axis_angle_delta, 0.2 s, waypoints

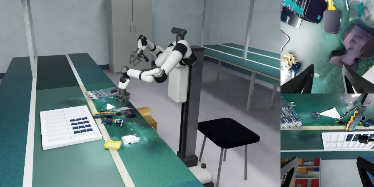R 274 -247 341, 55 1 -83, 1 100 1, 89. L 437 0 96, 1 0 -100, -89 -45 -1, 43. Camera 926 1692 829, -33 -88 -34, -94 35 0

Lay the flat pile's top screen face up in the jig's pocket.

left position: 0.8 -2.8 -2.1; rotation: -0.14 0.26 0.96 2.3; gripper: 4.4
